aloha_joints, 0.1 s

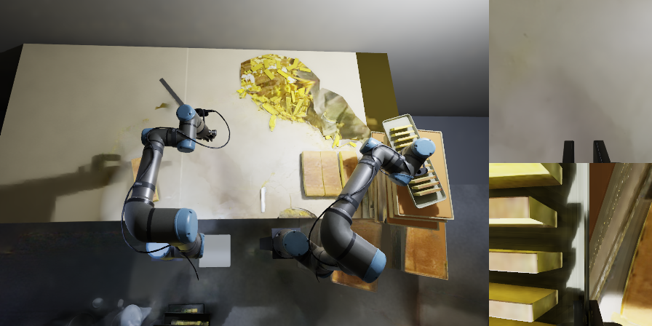R joints -127 -95 -89 -71 81 128, 362 -816 339, 7 -27 -96, -21 94 -28, 5. L joints -91 -99 -101 -71 75 -1, 530 99 204, 1 -28 -96, -1 -96 28, 17. Camera -4 1 1566, 28 -6 -96, -2 -100 6
[-1.597, -1.732, -1.755, -1.237, 1.304, -0.022, 0.20, -2.213, -1.658, -1.558, -1.242, 1.405, 2.242, 0.06]

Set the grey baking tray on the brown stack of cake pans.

[-1.597, -1.732, -1.755, -1.237, 1.304, -0.022, 0.19, -2.228, -1.694, -1.523, -1.260, 1.379, 2.315, 0.00]
